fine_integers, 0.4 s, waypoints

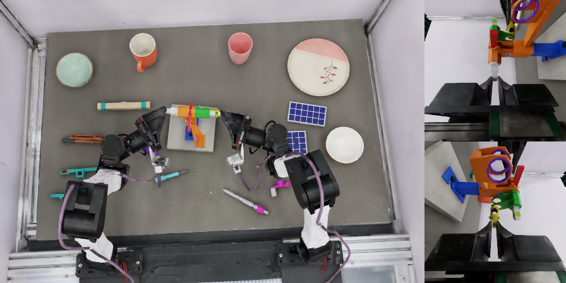R 417 -61 127, 36 93 -1, -1 2 100, 9. L 419 112 176, 46 -89 1, 1 -1 -100, 12. Camera -14 -11 1441, 26 -1 -97, -5 -100 0
41740,-6053,12728,3595,20344,20000,860,41920,11209,17568,-4716,19445,-19653,1237

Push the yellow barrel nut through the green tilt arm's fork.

41829,-5850,13180,3543,20202,19978,0,41922,11206,17580,-4728,19435,-19645,0
